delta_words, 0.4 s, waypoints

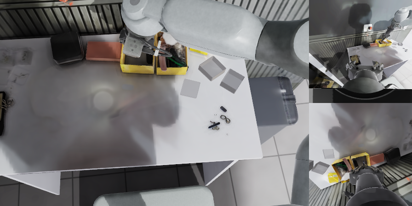R -58 834 501, -11 95 28, -97 -17 20, 7. L -459 715 143, 25 58 77, 96 -2 -29, 89. Camera 915, 0 93 37, 100 0 0

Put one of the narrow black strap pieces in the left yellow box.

R left 6 down 20 away 4 tipaway 1 ccw 1 close 7
